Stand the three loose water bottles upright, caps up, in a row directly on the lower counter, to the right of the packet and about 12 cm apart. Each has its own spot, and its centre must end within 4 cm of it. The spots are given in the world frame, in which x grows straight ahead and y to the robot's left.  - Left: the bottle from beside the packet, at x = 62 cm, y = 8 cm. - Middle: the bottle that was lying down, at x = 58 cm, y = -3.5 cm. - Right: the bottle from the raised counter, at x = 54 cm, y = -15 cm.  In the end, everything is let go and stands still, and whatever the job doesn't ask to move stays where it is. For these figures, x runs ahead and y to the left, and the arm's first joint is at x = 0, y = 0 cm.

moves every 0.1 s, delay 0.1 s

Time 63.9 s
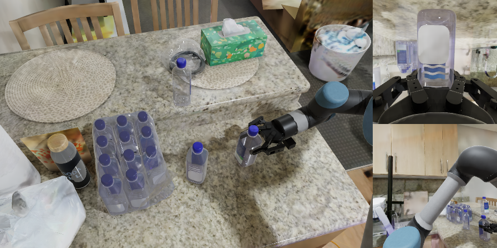C551 R544692378409514462538500408057

R500501499500500500528
R500501499500500500528
R500501499500500500521
R499501499500500500508
hold
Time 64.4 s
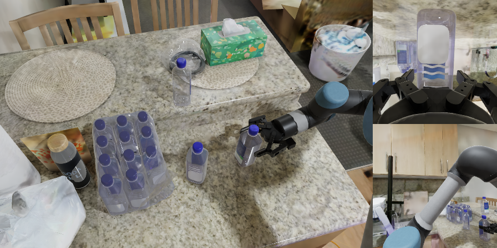C551 R544692378408514462538500408085

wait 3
R502490500
R504481501
R505466503501500499500
R504459505502500497500
R493456506504500491500
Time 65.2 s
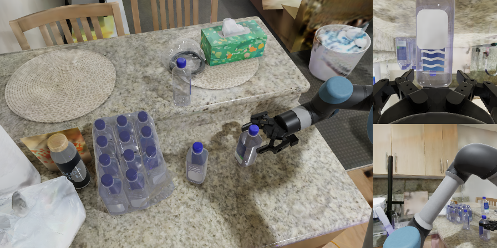C551 R545683378409515462538500408085

R483460505506499486500
R467466501509499482500
R459470497509498480500
R449479487510498478475
R447486480510498477475
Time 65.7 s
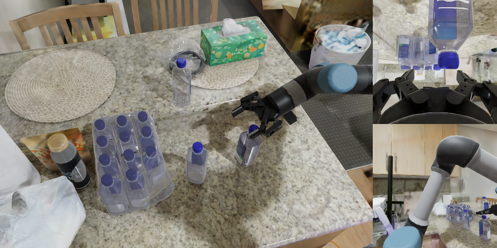C551 R531669378418544464540500408084

R450495474509499480476
R456499474507499483492
R468504480504500491500
R477506486502500496500
R490504494
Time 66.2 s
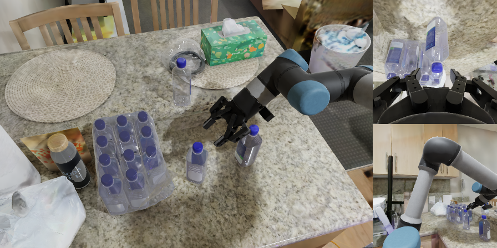C551 R513670368430564469541500409060

R496501497
hold
hold
R494504495500502500500
R488509490500504500500
R484513488500505500500
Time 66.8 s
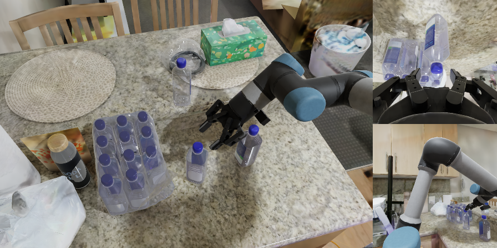C551 R510672366430564470539499408060

R484512491501505500500
R487510493501503500500
R489509495
R492506496
R494505498
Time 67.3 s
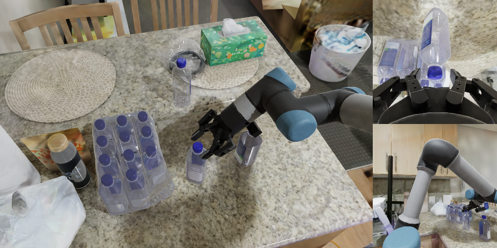C551 R504676363429565474535500406060

R497503498499500501482
R498502499499500501482
R499501499500500500460
R500501500500500500460
R500501500500500500460
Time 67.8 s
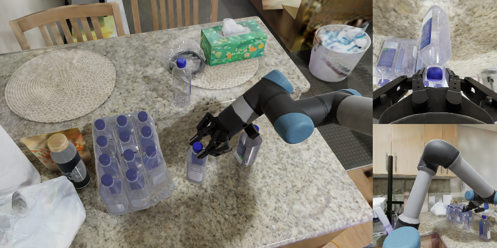C551 R503677363428565474535500406029

R500500500500500500471
R500500500500500500471
R500499500500500500471
R500495500
R500491500
R500487501
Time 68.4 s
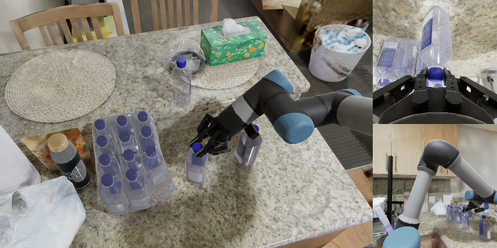C551 R503676362428564473535500406029

R500485501
R500487501
R500490501
R500493502
R500495502
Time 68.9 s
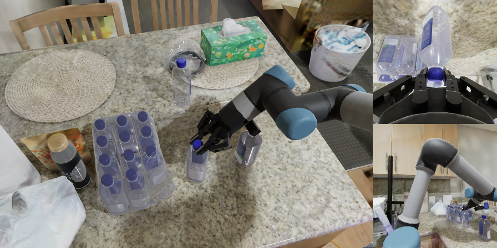C551 R503673362428564473535499406029

R500496502
R500496502
R500496502
R500497501
hold
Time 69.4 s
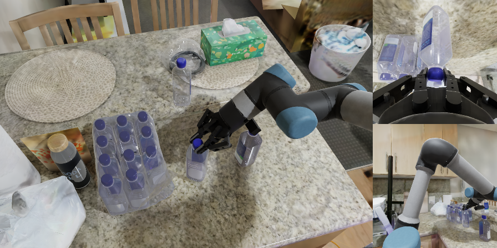C551 R503672362428564473535500406029

hold
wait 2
R506501503500493500490
R513503506500485500490
R518505509500477500490
R519506509500475500490
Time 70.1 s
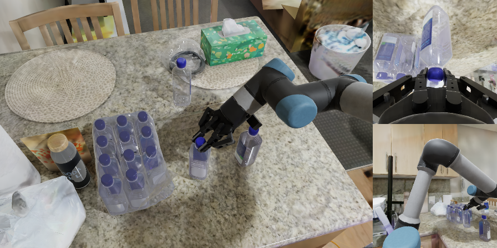C551 R507672364433564463549500413029

R519506510500474500490
R520507510500474500490
R517509509500478500490
R514511507499483500490
R507512504499492500490
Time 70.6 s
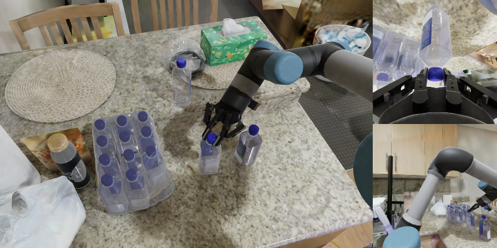C551 R515674368451565441577501437029

R502511501499497500490
R500508500
R500505499
R500504499499500500531
R500504499499500500531
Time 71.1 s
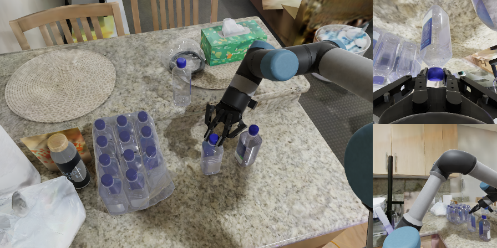C551 R516676369453564440579501439029

R500504499499500500531
R499503499500500500523
R499502499500500500510
hold
hold
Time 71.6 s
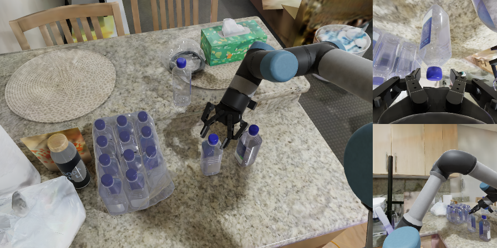C551 R516677369453564440579500439060

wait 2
R500491501
R501481502
R503467512500506499500
R505460522501511499500
R507452539501520499500
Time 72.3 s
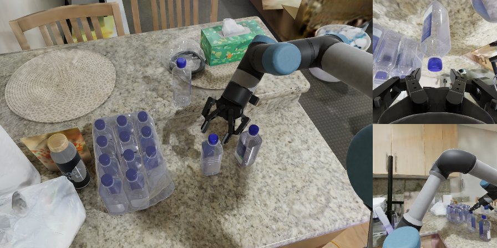C551 R516668372450564442575499434060

R508448548502525499500
R504449559502529499500
R500452562502529499500
R492460566501527499500
R487465567501526499500
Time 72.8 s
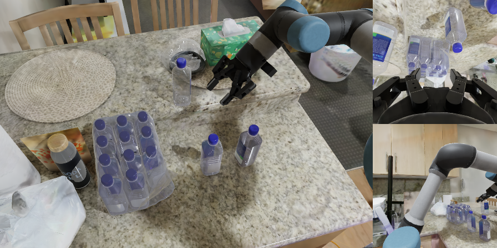C551 R517647397432566469541499409060

R478473566501516499500
R474478563501507500500
R469488550
R469494537
R473501519
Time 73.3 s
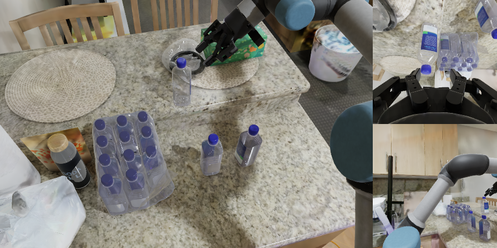C551 R505639423428567479528500404060

R479505509
R489505501
R496501501
hold
hold
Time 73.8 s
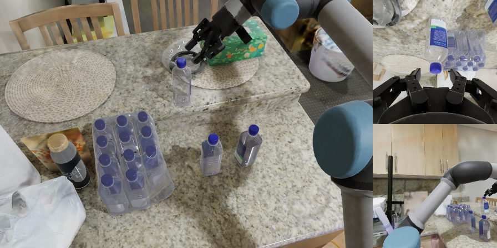C551 R500640425429567479528500404060

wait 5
R493505497
R485511494
R481515492
R482514493
R486512494
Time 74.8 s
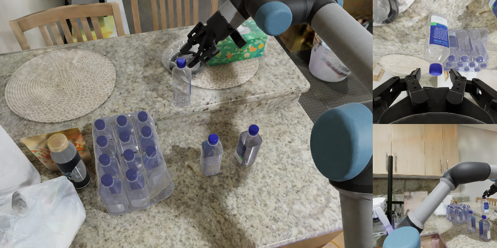C551 R495644423428567479528500404060

R488511495
R492509496
R494507497
R497504498499500500482
R498503499499500500482
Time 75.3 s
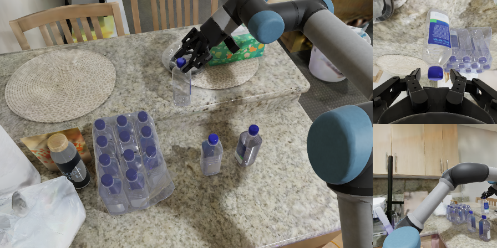C551 R491647422428567479528500404059

R498503499500500499460
R499502499500500499460
R499501499500500500460
R500500499500500500471
R500499499500500500471
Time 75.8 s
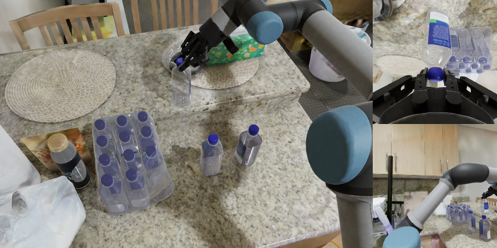C551 R491648422428567479528500404029

R500498499500500500471
R500493499
R500488500
R500482500
R500480500
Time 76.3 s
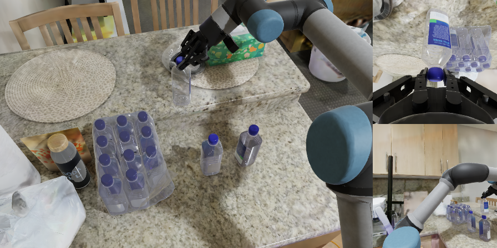C551 R491645422428567479528500404029

R500484500
R500489500
R500494500
R500496500
R500498500
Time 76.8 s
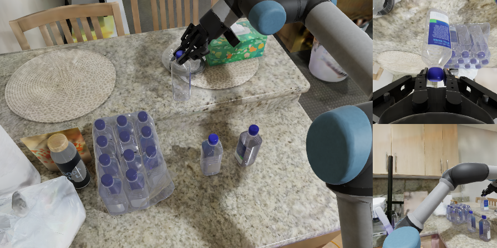C551 R491641422428567479528500404029

R500498500
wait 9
R509498496
R518497491
R534496484
R543497480
R556499476
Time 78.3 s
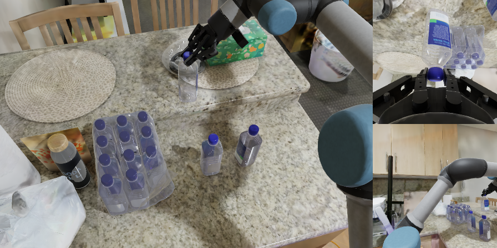C551 R501639417428567479528500404029

R563501474
R569505475
R570508477
R570515482
R569520485
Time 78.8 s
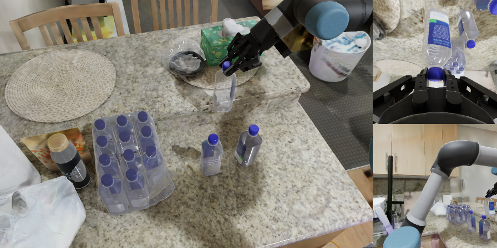C551 R531641407428567480528501404029

R567529490
R564534492
R557539490
R552540487
R542538480
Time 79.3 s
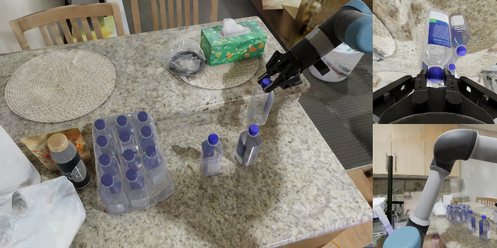C551 R559656402428567479528501404029

R537534476
R527529472
R523527471
R516524473
R513522476
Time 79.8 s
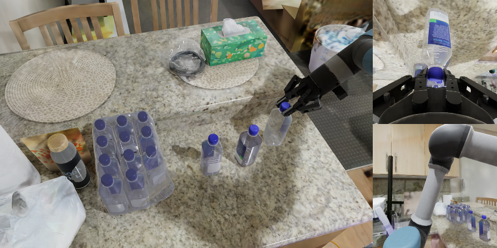C551 R571669390428567479528500404029

R508520484
R506519488
R503515494
R502513496
R501508499
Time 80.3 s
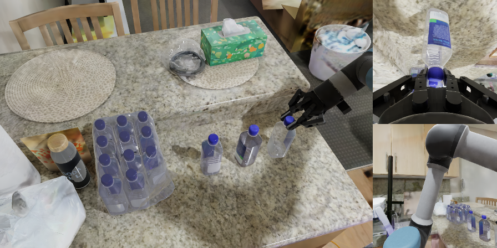C551 R574675386429567480528501404029

R500506499
R500504499499500500531
R500503499499500500531
R500503498499500500531
R500503499499500500523
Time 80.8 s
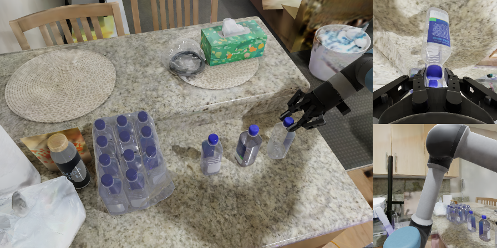C551 R574676386429567479528501404050

R500502499499500500510
hold
hold
hold
hold
R502491500500500500525
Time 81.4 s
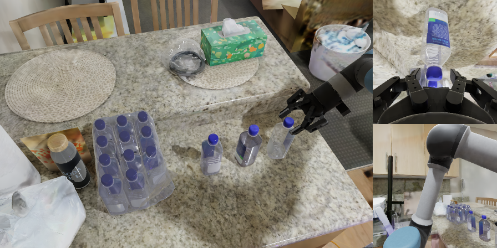C551 R574677386429567479528500404060

R503481501500500500525
R509467503500500500524
R514460505501500500511
R519460506
R519464506
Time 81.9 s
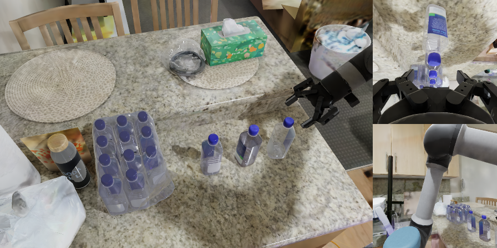C551 R578664387428567479528500404085

R516473505
R512479504
R506489502
R503494501
R501497500
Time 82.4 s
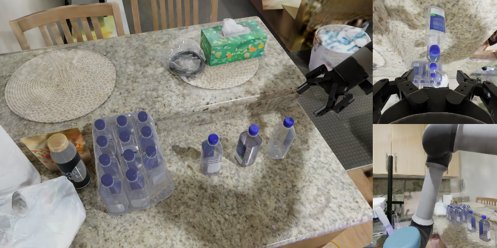C551 R583657388428567479528500404085

R501497500
hold
hold
hold
hold
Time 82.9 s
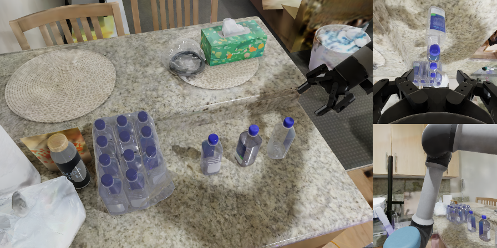C551 R583656388429567479528500404085

hold
hold
hold
hold
hold
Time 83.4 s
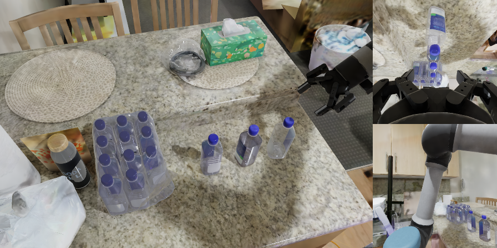C551 R583656388429567479528500404085

hold
hold
hold
hold
hold
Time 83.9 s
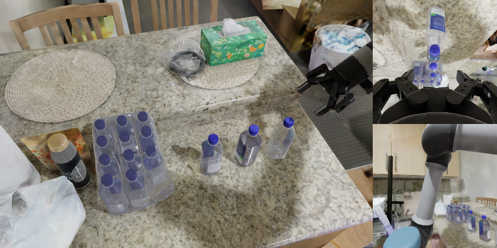C551 R583656388429567479528500404085

done
